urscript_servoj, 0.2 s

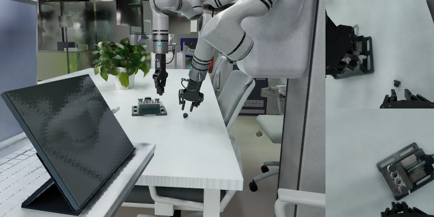R joints 64 92 -124 -77 -111 -93 253, 344 -127 100, 0 0 -100, -29 -96 0, 18. L joints -36 -117 140 105 153 72 -175, 240 -72 51, 22 -47 -86, -98 -11 -19, 25. Camera 207 1005 283, 11 -97 -22, -99 -11 0
servoj([1.1200, 1.6110, -2.1675, -1.3370, -1.9360, -1.6268, 4.4162]) # right
rq_move(185) # right
servoj([-0.6280, -2.0408, 2.4376, 1.8400, 2.6784, 1.2525, -3.0480]) # left
rq_move(156) # left

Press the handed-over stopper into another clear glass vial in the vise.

servoj([1.1611, 1.6013, -2.1732, -1.2089, -1.9139, -1.5999, 4.1746]) # right
rq_move(213) # right
servoj([-0.8760, -2.0915, 2.3683, 1.6923, 2.5431, 1.3745, -3.0231]) # left
rq_move(153) # left
